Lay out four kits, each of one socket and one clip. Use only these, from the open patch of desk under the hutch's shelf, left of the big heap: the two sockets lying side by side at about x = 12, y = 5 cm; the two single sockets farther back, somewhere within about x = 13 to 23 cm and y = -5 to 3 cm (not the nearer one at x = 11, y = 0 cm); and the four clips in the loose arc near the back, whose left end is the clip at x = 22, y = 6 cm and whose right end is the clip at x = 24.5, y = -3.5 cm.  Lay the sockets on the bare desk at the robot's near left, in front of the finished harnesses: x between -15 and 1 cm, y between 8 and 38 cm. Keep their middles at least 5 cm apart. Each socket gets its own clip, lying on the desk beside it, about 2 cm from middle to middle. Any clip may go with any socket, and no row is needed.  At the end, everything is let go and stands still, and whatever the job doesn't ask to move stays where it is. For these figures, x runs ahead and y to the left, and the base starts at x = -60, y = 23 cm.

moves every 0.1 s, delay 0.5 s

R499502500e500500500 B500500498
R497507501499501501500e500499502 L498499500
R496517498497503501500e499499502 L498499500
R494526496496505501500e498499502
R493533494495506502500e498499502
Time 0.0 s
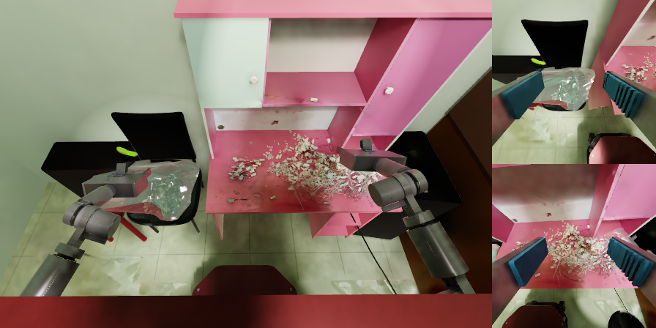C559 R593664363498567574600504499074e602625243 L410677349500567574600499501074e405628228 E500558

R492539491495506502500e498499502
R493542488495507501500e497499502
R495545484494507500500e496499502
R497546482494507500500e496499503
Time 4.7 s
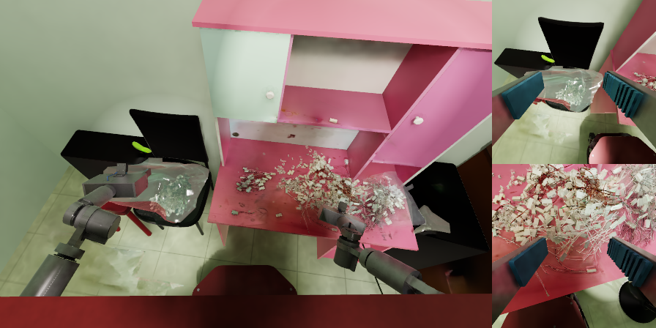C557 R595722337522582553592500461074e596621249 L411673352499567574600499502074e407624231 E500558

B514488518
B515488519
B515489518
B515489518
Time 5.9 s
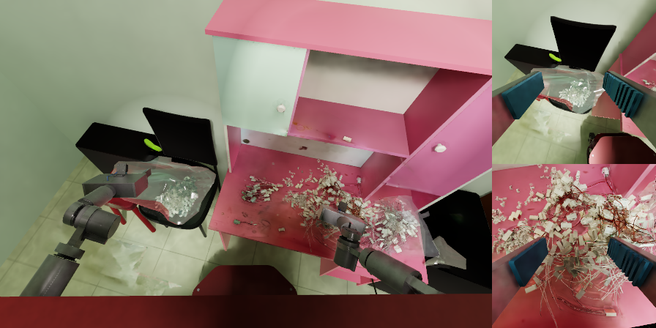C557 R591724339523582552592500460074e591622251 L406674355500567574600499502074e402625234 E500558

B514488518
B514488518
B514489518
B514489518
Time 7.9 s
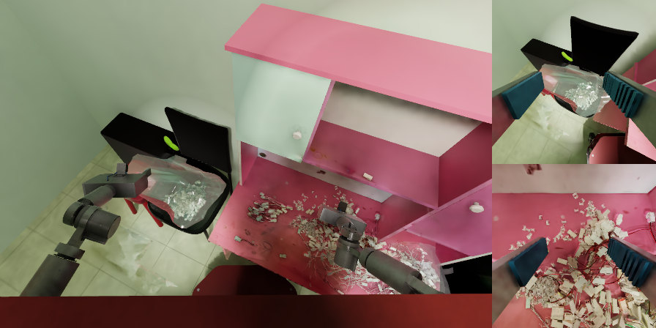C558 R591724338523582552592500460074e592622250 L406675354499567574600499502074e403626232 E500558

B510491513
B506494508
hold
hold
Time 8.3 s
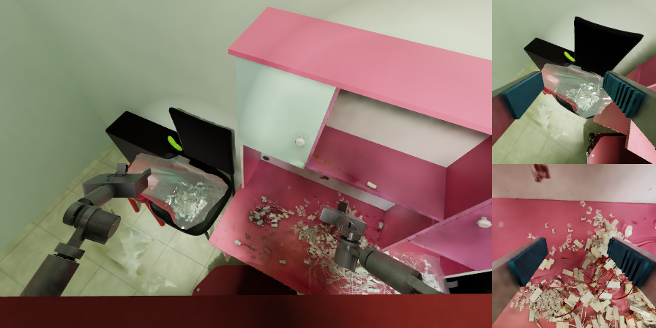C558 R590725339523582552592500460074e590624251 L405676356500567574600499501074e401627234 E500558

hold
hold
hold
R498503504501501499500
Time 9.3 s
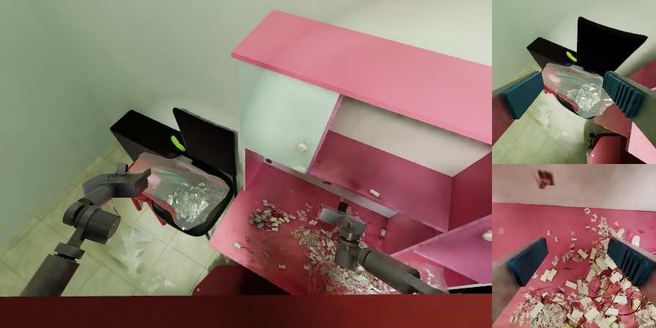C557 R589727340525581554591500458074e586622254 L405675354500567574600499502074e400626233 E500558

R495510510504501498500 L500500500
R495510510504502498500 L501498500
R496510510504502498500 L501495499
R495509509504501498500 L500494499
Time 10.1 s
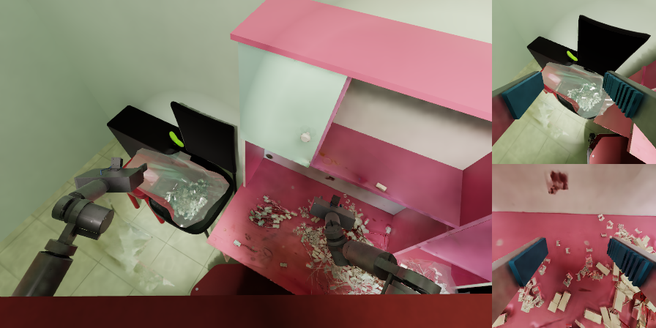C557 R587724348532572562589499455074e576620261 L406668355499567574600499502074e401628235 E500558

R497506505502500499469 L501492499
R497505505502500499482 L501493500
R498505504502501499493 L500494500
R498504504 L500495499
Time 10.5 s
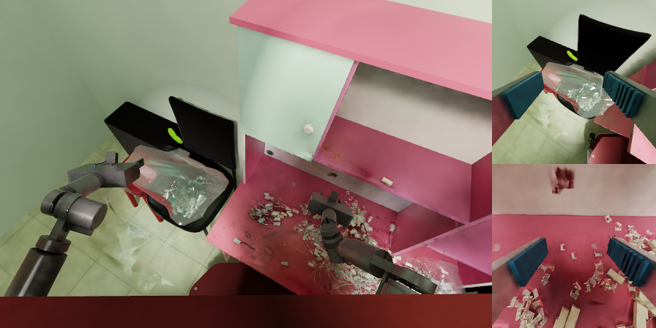C557 R584716353534569564589499454063e573616264 L404658356499567574600499502074e398624238 E500558

R498504504501501499500 L500495499
R497502504e492501505 L500495500
R498504503502500500500e496505503 L500497500
R498503503 L500496500
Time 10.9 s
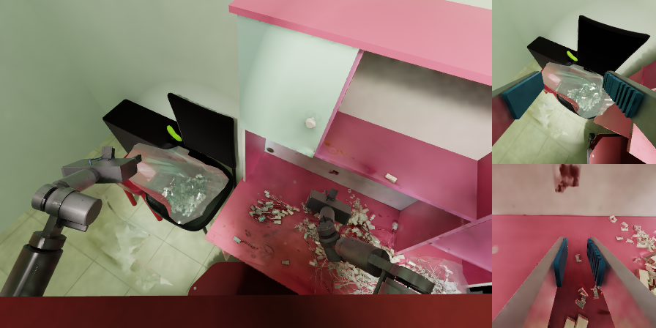C557 R585714353536566566588500452023e572615262 L406652355500567574600499501074e399624239 E500558

R498503503 L500497500
R498502503501500499500e502510500 L500497500
R498503503502501499500e503512498
R499505502
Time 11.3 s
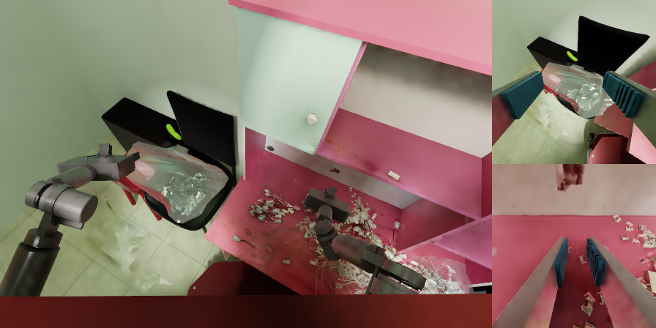C559 R587716351537564567588500452023e572618261 L410654353500567574600499501074e402629238 E500558

R500504503
R497502504501500499500e502510499 L500497499
R498503503e504513497 L500498500
R500504500501501499500
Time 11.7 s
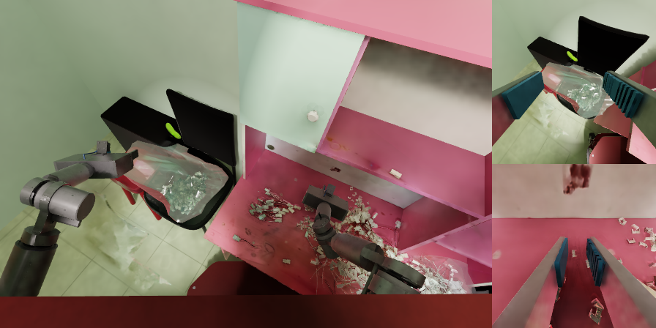C558 R584711355538563568587500451023e570614263 L408647354500567574600499501074e400625241 E500558

R500502500 L500497500
Re496497504 L500497500
Re498496504 L500497500
Re498496503 L500498500
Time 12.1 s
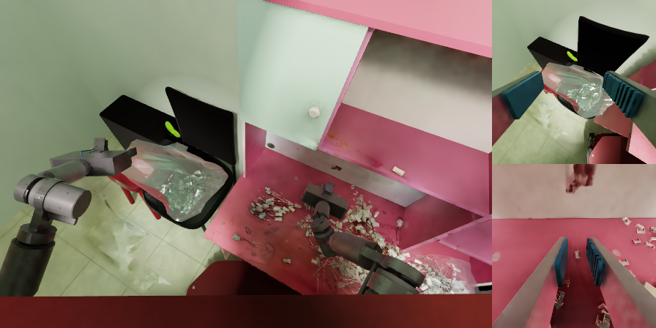C556 R582710355539562568587500450023e567615262 L406646354500567574600499501074e397626242 E500558

hold
hold
hold
hold
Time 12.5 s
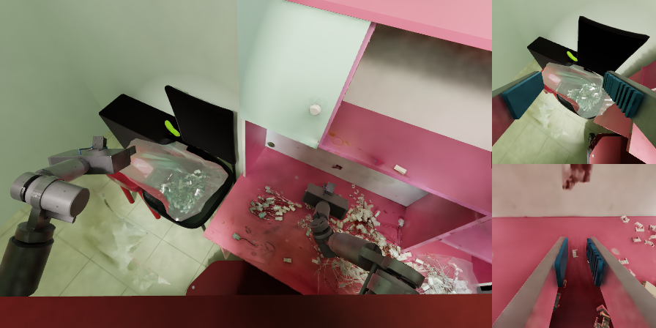C558 R580709354539561569588499452023e567615261 L404644350499567574600499503074e398625239 E500558

hold
R500502501
R499503502
R499503501
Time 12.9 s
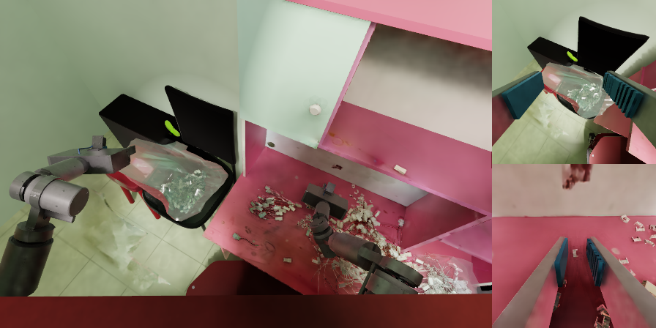C558 R580709354539561569588499452023e566614261 L404643350499567574600499503074e398625239 E500558

R499503500e502501502
R500503500e503502503
R500503501
R500502500
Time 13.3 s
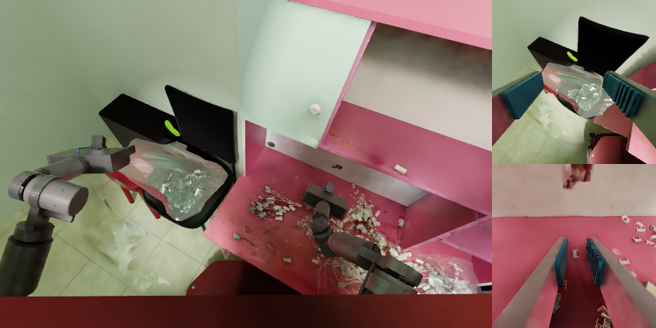C558 R580709354539561569588499452023e566614262 L404643350499567574600499503074e398625239 E500558

R499502500
R500503500
R500502501
R500502500e506501504
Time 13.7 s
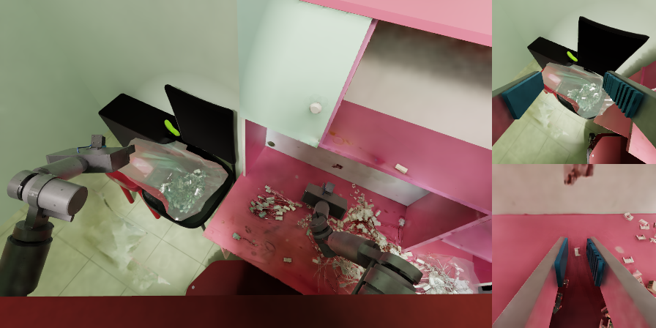C558 R580709354538561569588500452023e566614263 L404642350499567574600499503074e397625240 E500558

R500502500e507499506
R500503500e506501505
R500503500e507502505
R500500500
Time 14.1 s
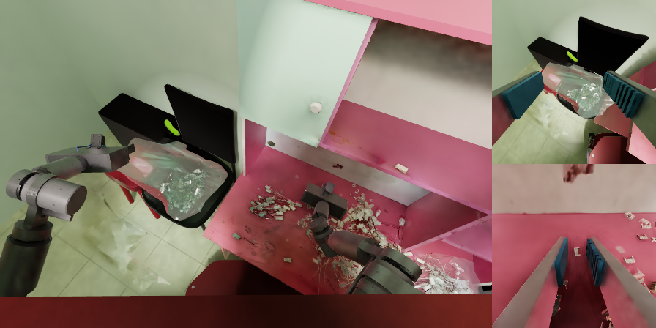C558 R580710354538561569588500452023e566613264 L404642350499567574600499503074e397625240 E500558

R500500500
hold
hold
hold
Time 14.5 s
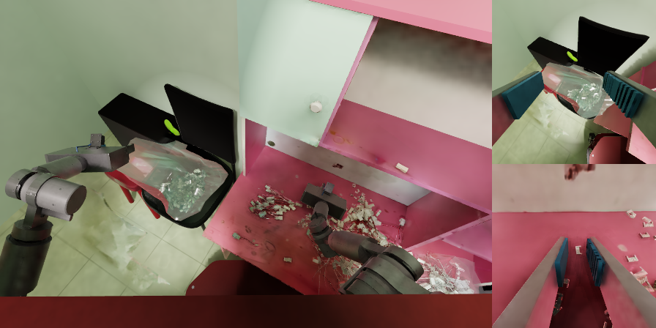C558 R579710355538561570588500452022e567613265 L404641350499567574600499503074e397625240 E500558

hold
R500500500500500500483
R500500500500500500483
hold
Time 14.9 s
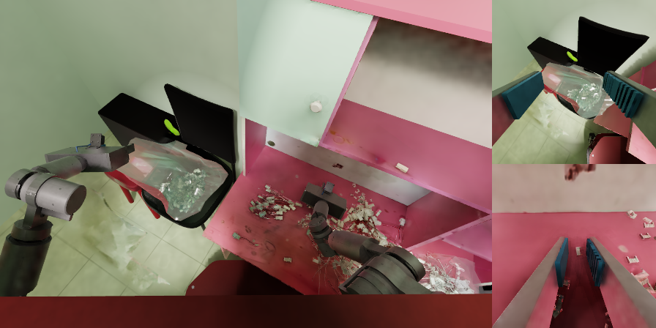C558 R579710355538561569588500452022e567614265 L404641350499567574600499503074e397625240 E500558

hold
hold
hold
R498490499500500500505
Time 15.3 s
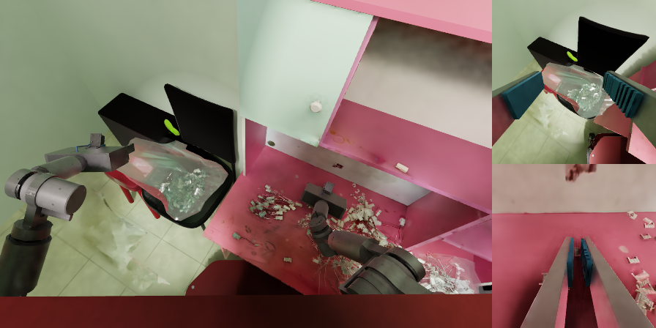C558 R579709355538561569588500452006e568614264 L404641350499567574600499503074e397625240 E500558

R495479498
R492467491
R488454491
R481453488
R475455486
R468459485e490500485
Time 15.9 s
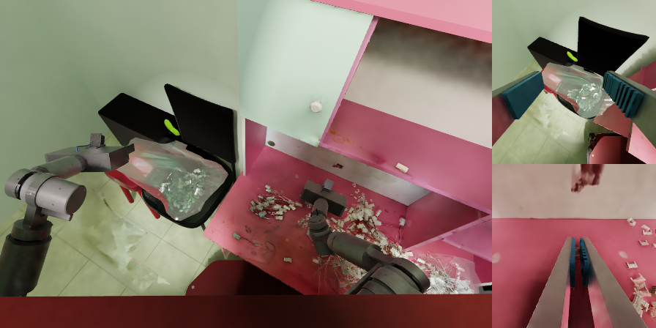C558 R578706356538560570588499453006e570617259 L404641350499567574600499503074e397625240 E500558

R464463483e492498491
R478480490
R494496497
hold
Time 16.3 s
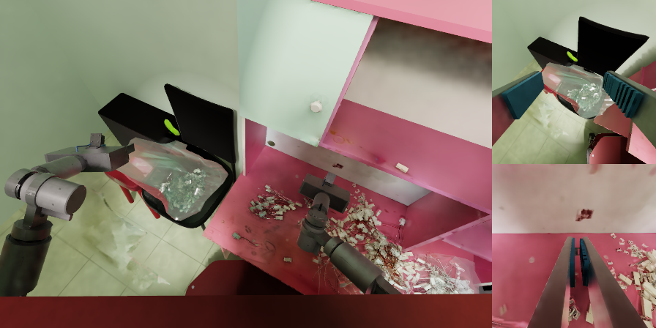C558 R571684351539560570588499452006e569622243 L404641350499567574600499503074e397625240 E500558

hold
hold
hold
R496502500499498500500e500500500
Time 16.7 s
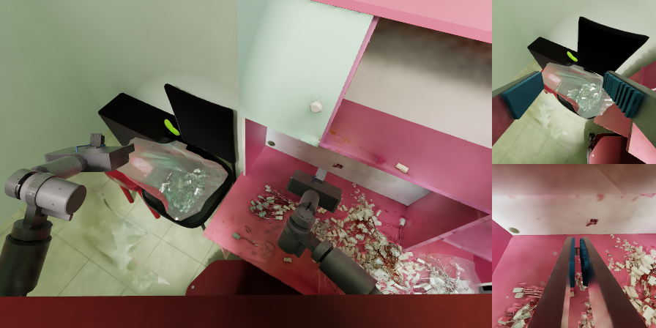C558 R561674347538561570588500452006e566622240 L404641350499567574600499503074e397625240 E500558

R487507500497494500500e501500501
R474515500494488500500e502500503
R461521498491482500500e503500504
R452525495489477500500e503500505
R445528490489474500500e503500506
R441529485489472500500e504500506
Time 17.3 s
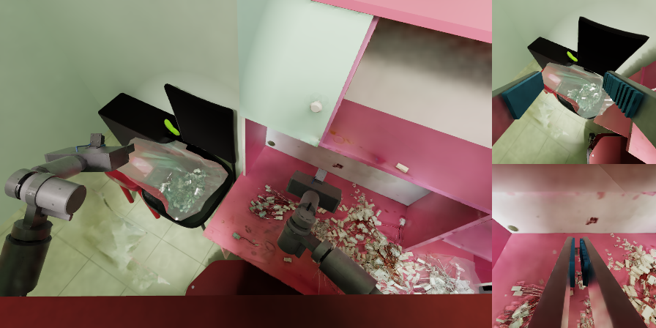C558 R559676347536562569589499455006e566622240 L404641350499567574600499503074e397625240 E500558

R440528479489470500500e504500507
R441526474491470501500e504500506
R445525471492471501500e504500506
R451522470493473501500e504500506
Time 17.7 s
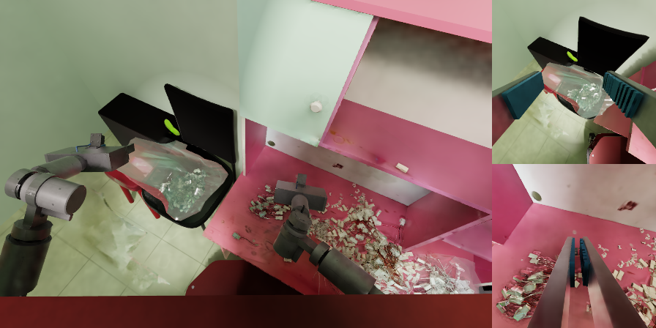C558 R539686344513573567599493487006e568622242 L404641350499567574600499503074e397625240 E500558

R458518470495475502500e504500505
R466515472497479502500e504500503
R474511477498484502500e503500504
R481508482498488501500e502500503
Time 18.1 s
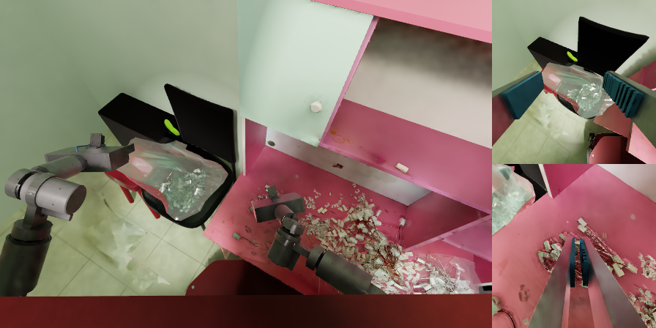C558 R517696334488581557596494528006e569621244 L404641350499567574600499503074e397625240 E500558

R490505490499493501500e500500502
R496501497e500500500
hold
hold
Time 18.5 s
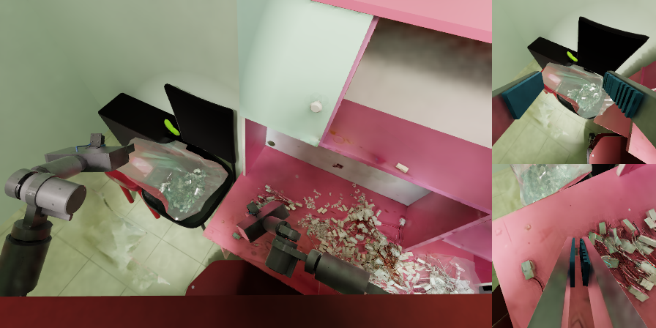C558 R501703322468584544581499559006e570621246 L404641350499567574600499503074e397625240 E500558

hold
hold
R500507500
R500513500
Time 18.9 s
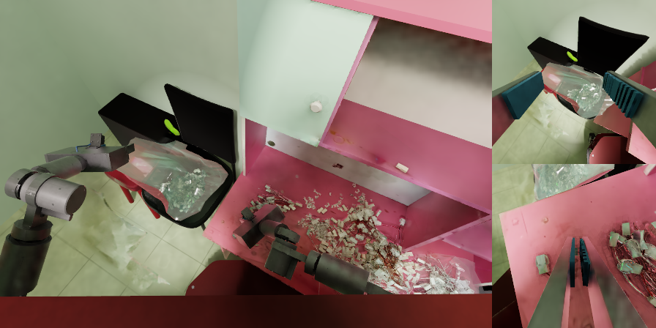C558 R497705319464584540575500566006e571621247 L404641350499567574600499503074e397625240 E500558

R500511500
R499505500e504498511
R500504500e507498513
R502503501500499499514
R501501501500500499509
hold
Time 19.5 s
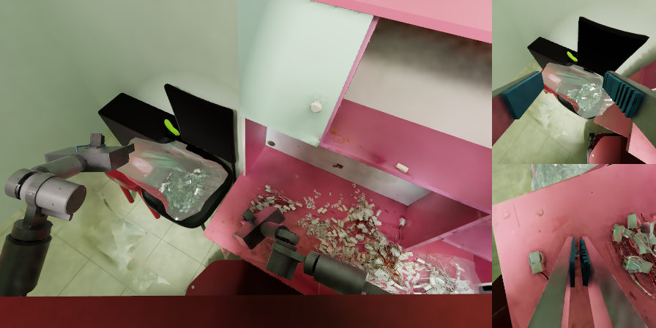C558 R497709318464584540575501566006e570621248 L404641350499567574600499503074e397625240 E500558

hold
hold
hold
hold
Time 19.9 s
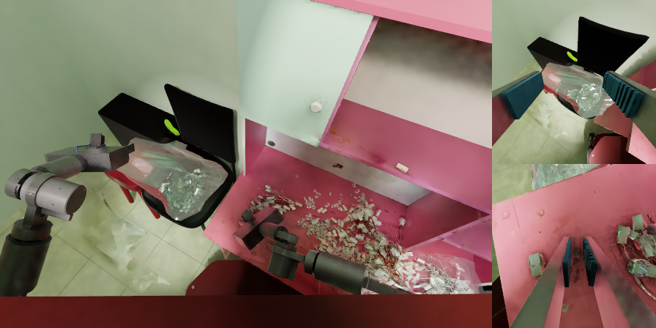C558 R497709318464584540575501566016e571620250 L404641350499567574600499503074e397625240 E500558

R502490500
R504480501
R516468503500500500517
R527458505500500500517e543503510
R538460506500500500505e549499514
R543463508
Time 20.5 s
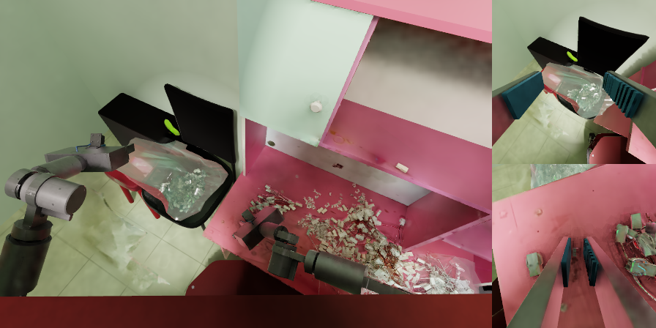C558 R497707318464584540575500567015e574621251 L404641350499567574600499503074e397625240 E500558

R527481505
R508496502
hold
hold
